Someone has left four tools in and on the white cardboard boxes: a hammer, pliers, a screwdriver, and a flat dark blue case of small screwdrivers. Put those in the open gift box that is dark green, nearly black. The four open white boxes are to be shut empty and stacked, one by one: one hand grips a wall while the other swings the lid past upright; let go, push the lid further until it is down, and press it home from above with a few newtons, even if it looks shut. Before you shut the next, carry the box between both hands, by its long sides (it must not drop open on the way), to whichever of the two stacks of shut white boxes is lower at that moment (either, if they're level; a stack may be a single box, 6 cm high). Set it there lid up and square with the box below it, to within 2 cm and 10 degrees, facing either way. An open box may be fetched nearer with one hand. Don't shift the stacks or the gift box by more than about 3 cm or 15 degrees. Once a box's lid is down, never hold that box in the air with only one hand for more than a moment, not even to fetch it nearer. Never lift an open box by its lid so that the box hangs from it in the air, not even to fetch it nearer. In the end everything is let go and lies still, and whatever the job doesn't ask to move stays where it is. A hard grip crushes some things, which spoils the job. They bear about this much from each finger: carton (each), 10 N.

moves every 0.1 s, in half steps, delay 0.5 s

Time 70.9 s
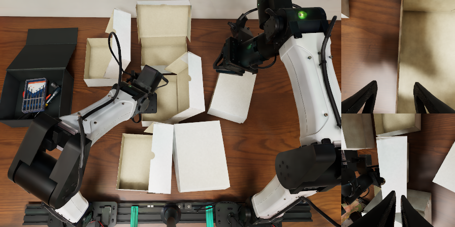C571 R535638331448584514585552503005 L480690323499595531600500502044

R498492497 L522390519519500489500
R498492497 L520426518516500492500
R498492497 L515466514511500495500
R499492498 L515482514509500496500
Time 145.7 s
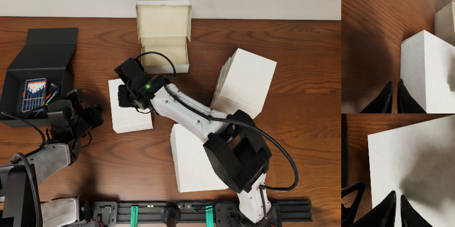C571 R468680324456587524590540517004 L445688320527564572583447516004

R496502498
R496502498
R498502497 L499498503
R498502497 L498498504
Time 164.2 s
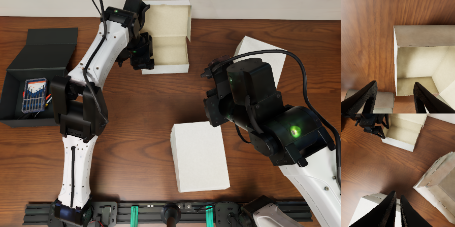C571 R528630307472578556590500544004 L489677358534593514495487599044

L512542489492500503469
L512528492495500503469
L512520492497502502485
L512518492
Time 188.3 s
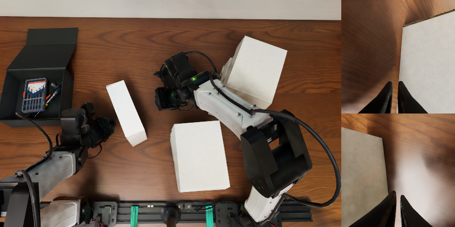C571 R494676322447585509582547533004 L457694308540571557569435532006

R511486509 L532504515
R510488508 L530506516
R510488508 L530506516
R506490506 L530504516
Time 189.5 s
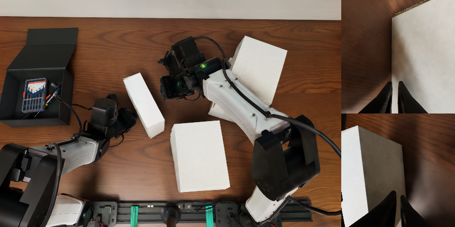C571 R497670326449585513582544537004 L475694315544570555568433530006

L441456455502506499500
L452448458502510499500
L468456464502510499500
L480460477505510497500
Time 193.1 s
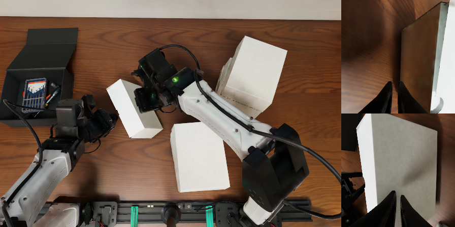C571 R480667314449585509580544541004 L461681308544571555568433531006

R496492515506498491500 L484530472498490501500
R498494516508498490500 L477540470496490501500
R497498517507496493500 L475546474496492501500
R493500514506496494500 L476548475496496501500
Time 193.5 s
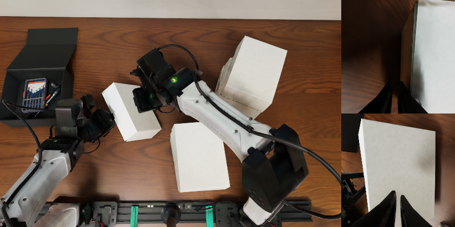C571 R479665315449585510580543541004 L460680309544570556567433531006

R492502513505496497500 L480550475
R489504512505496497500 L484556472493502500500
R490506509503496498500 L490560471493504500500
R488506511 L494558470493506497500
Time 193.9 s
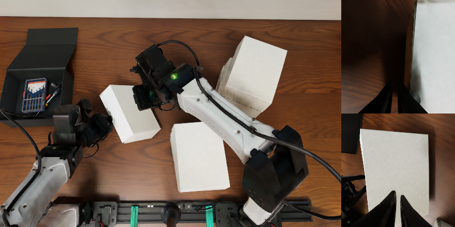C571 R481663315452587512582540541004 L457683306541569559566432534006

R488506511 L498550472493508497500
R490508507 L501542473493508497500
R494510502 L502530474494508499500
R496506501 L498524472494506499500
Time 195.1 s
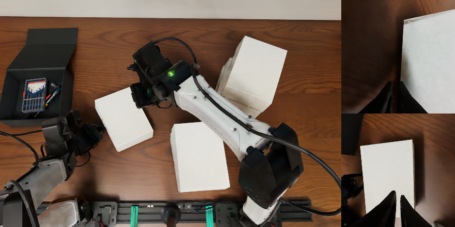C571 R480663317453587512582538543004 L446694302538571560565434538006

L478472507500504524500
L480478509500504522500
L488488508500504514500
L494494506502506511500
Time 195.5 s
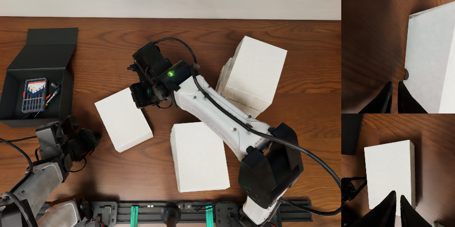C571 R480663317453588512582538543004 L445695295538576553567438541006

L500496507503506508500
L502496506502506506500
L502496506501504504500
L502496506
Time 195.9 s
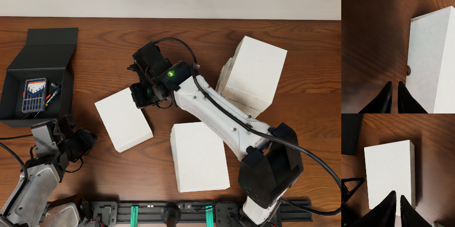C571 R480663317453588512582538543004 L442691295531579552571444542006

L502496506
hold
hold
hold
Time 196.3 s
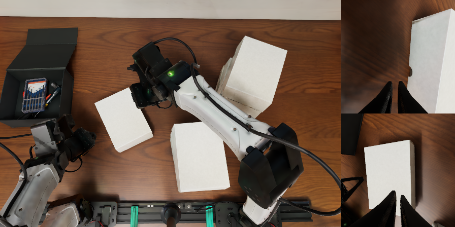C571 R480663317453588512582538543004 L441691295529580552573446542006

hold
hold
R488506493
R478514488
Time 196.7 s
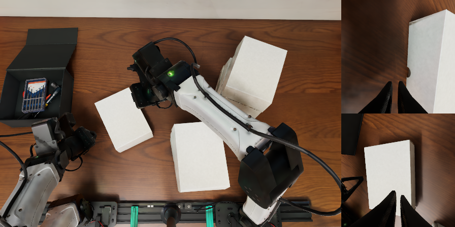C571 R480663317453588512582538543004 L441691296529580552574447540006

R452528475
R432538467
R426550458
R429556459496504498500
R450558469496506498500
R465558480497508499500
R486550493499508498500
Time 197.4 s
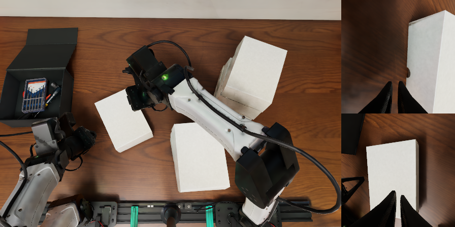C571 R475665315453587513581537545004 L441690296529580552575447540006

R502552492498508497500
R509550492495506496500
R509544492495504496500
R506536491
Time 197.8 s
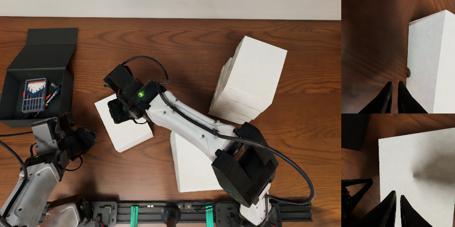C571 R462673309452587511580538547004 L441691296529580552575447540006

R506532491
R506526491
R506522491
R506518491
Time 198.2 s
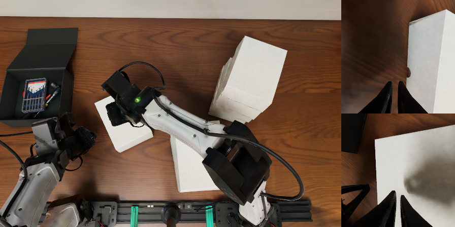C571 R461679309453587513581537545004 L441691296529580552575447540006

R506518491
R507518493
R506514494
R504510495
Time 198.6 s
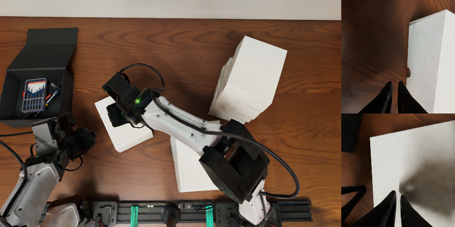C571 R461681309453587513581537545004 L441691296529580552575447540006

R504508495
R504494495
R502478496
R502452499
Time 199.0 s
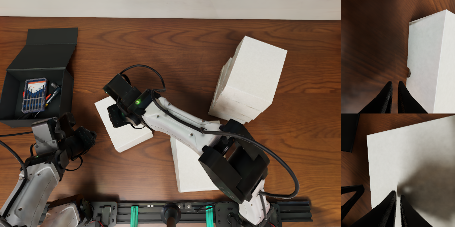C571 R461682308453587512582537544004 L441691296529580552575447540006

R498424501
R507420514503500508500
R514418532506500515500
R544428540503500519500
R572432553501500523500
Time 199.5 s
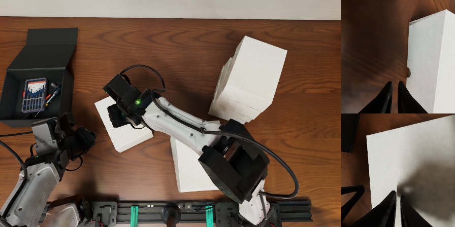C571 R462682308454588512582537543004 L441691296529580552575447540005

R589442553501498526500
R587448550499494527500
R577452539501490526500
R568450533501488526500
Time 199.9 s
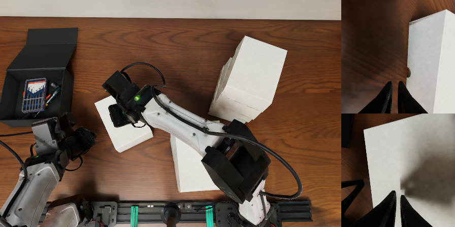C571 R465679309456589509583537541004 L441691296529580552575447540005

R543452521504488524500
R523452513506488520500
R504470502508488516500
R496486501509490513500
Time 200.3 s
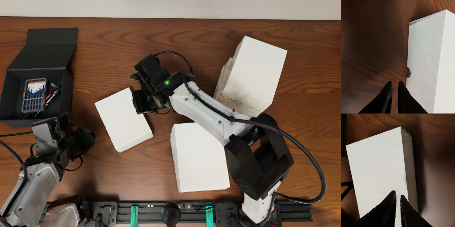C571 R482678318450586507582545534004 L441691296529580552575447540005

R494510499508492512500
R494528499506494508500
R495544496502496506500
R496558493501496504500
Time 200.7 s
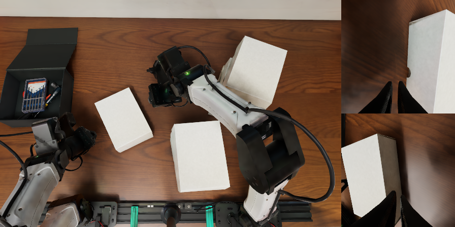C571 R488678321445583504579550535004 L441691296529580552575447540005

R496554491
R499540491
R497514495
R494500499
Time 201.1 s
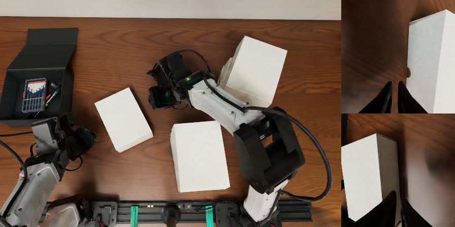C571 R487682322442581507577551538004 L441691296529580552575447541005

R494494499
R494494499
R494494499
R494494499
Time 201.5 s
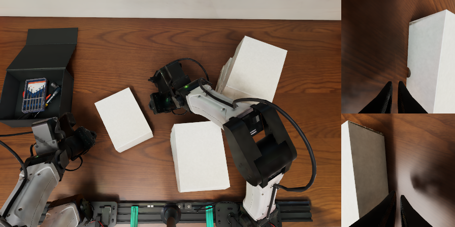C571 R488691321442581507577551538004 L441691296529580552575447541005

R494494499
R494494499
R496496501
R498496501
R498496501
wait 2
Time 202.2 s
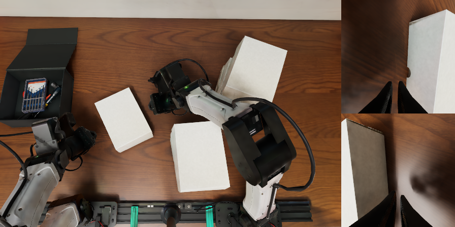C571 R487691321441581506576552538004 L441691296529580552575447541005

hold
hold
hold
hold
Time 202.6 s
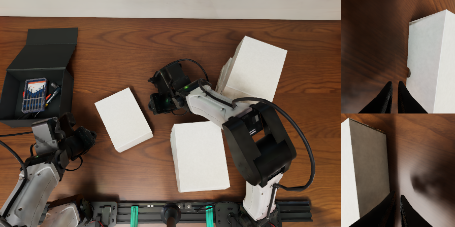C571 R487691320441580506576553539004 L441691296529580552575447541005

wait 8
R496496501500498500500 L508502504
R490494500 L516502509
R481492496 L523502513500496500500
R474492491 L524502518501494502500
R471496486 L524502518501492502500
R469498487 L521504517498490501500
R476498492 L513504513497490502500
R479498497 L506504513498490504500
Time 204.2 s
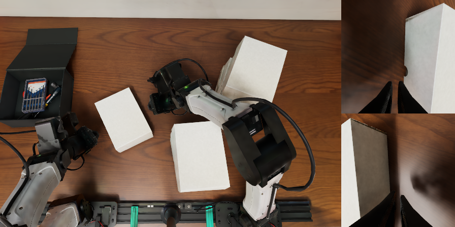C571 R486690320440580506575553540004 L445691297531580551575446538005

R488498503 L499498513502492503500
R489496502 L498496511504494502500
R489496502 L498494511
R488496501 L498496508
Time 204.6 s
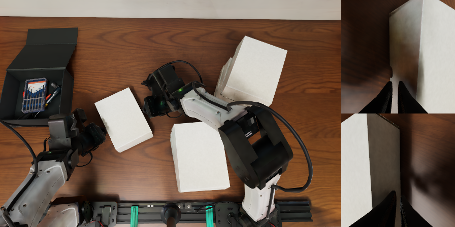C571 R482690317440580504574553542004 L450691299532580551575446538005

R488496501 L498496508
R488496501 L498496508
R490496500 L501498504
R492498498 L502498503
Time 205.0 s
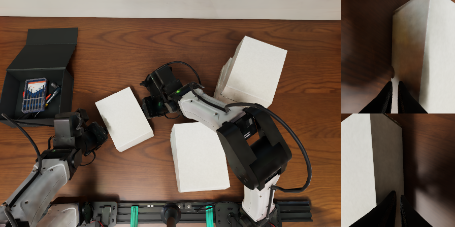C571 R481691317441581505575552540004 L450692299529581551574448542005

R493500497 L504498502
R494502494 L504498499
R494502494 L504498499
R495500496 L506498501
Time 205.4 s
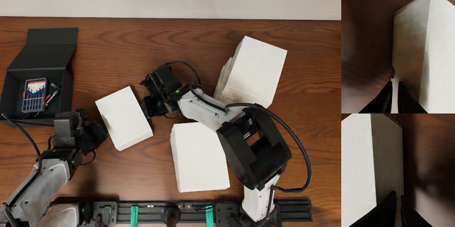C571 R481690317442581506576552540004 L450691300527581552574448542005

R497500495 L506498501
R497498495 L504498499
R497498495 L504498499
R497498495 L504498499
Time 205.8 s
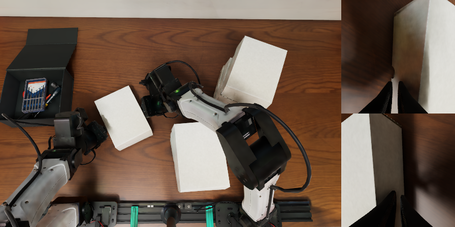C571 R480690318441581507576552539004 L450691300527581553574448542005

R497498495 L504498499
R497498495 L504498499
R497498495 L504498499
R497498495 L504498499
R497498495 L504498499
R497498495 L504498499
R497498495 L504498499
R497498495 L503498501
R498498497 L503498501
R498484497 L503482501
R498468497 L503468501
R498432497 L502430503
R500400500 L499400513506502501500
R501360497509500506500 L501370512510502500500
R502332496513502508500 L502360506511504502500
R506322484514504510500 L506360491511506502500
R509326474513508508500 L512362482509508503500
R522338461510510508500 L521372471507510503500
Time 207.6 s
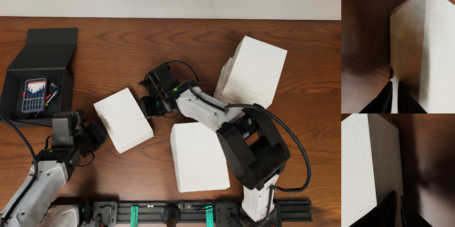C571 R481689316444583502577552537004 L450687298528583549574449544005

R530346455510512508500 L528378467507512503500
R544356444511514509500 L542388462506512501500
R552364438511516509500 L550396459504512502500
R571386433508518509500 L566416458503512501500
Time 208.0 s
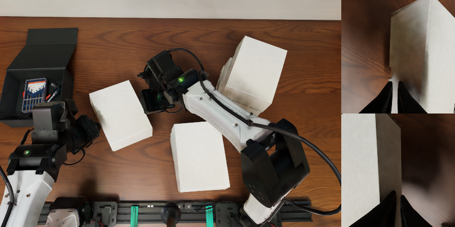C571 R483665311444583502578551536004 L452662295529582550574448542005

R583410427506518508500 L575434461500512500500
R601446424501518509500 L590460466499510498500
R611474425496520508500 L600474473499508498500
R619494427493520507500 L607492480497504499500
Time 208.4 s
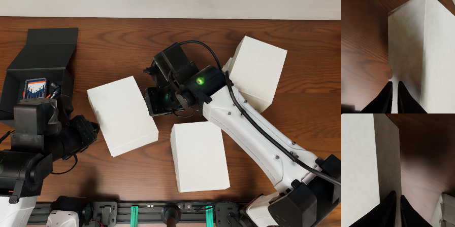C571 R490645303445583509580550532004 L459642288533581549579448533005

R623500432496520508500 L610496491498502501500
R621502433497518509500 L609498494501500502500
R618504435500514507500 L609496497504500502500
R599514443500508507500 L592504503507498503500
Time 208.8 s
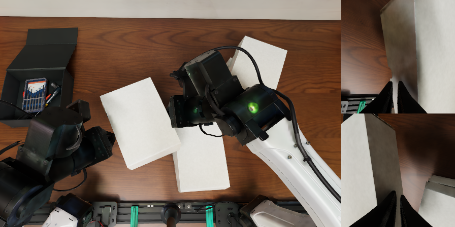C571 R505633294446582519583549527003 L473633279540580545583447520005

R581524452503504505500 L577512511509496503500
R549538465502498506500 L548522518512492504500
R528546474503494505500 L529528521512490504500
R510544479502492506500 L510530525512488504500
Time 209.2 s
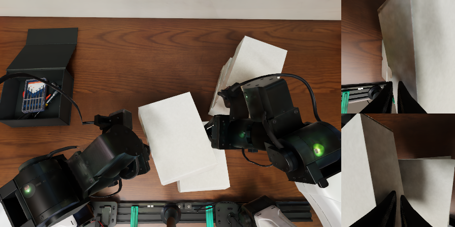C571 R527632283449582525586550511003 L493633272547581535584447511005

R498536482500492507500 L499540527510488508500
R494520487501492509500 L495530528510488508500
R492512488500494510500 L495520528510488508500
R492506488500496510500 L495516528510490508500
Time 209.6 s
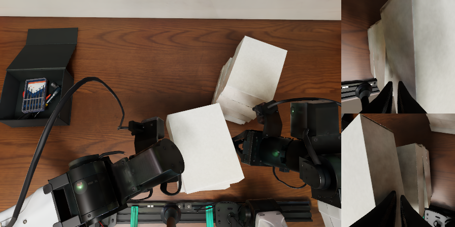C571 R541635277451582530587550504003 L507636269549581531584447507005

R491506487498496508500 L495514528510490508500
R491506487498498508500 L495514528510490508500
R492506488498498508500 L493514529510488508500
R492506488498498508500 L493514529510488508500
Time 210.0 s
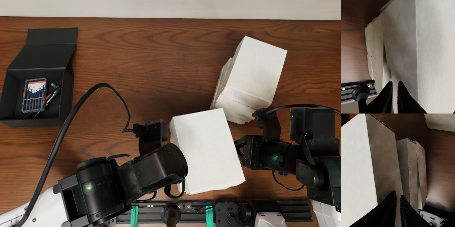C571 R543640276451582530587549506003 L508639268550581532584446507005

R492506488498498508500 L493514529510490508500
R493512486498498508500 L491522530510490508500
R493518483498498508500 L491530533510490508500
R493528478498498508500 L488542539510488508500
R493532476500496510500 L484546544512488507500
R492534477498496511500 L482546541512490507500
R490534482498496511500 L483540536511492505500
R491528487498496511500 L484530530511492505500
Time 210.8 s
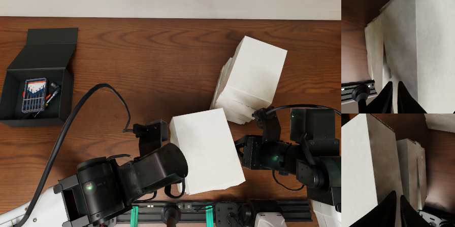C571 R543640276452582530587549506003 L508640268549581532584446507005

R492524488498498511500 L485524527509492506500
R492518488498498511500 L486522526507492507500
R492516488497498509500 L486520526507492507500
R492514488497498509500 L486520526507492507500
